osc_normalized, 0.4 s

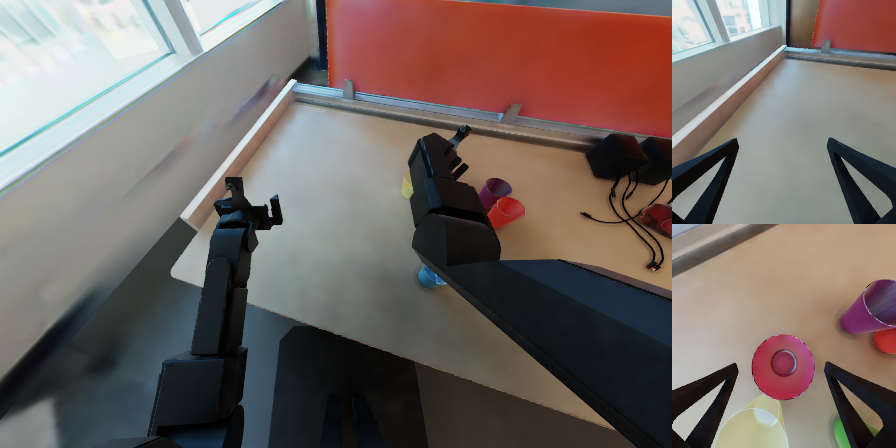R 720 -316 104, 38 -49 -78, -79 -61 0, 99. L 552 236 170, 92 2 -38, 2 -100 -1, 99. Base. Camera 217 23 612, 50 1 -86, -1 -100 -2

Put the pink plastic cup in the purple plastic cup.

[-0.009, -0.033, -0.007, 0.002, 0.006, -0.016, -0.98, 0.000, 0.000, 0.000, 0.000, 0.000, 0.000, -0.99, 0.000, 0.000, 0.000]
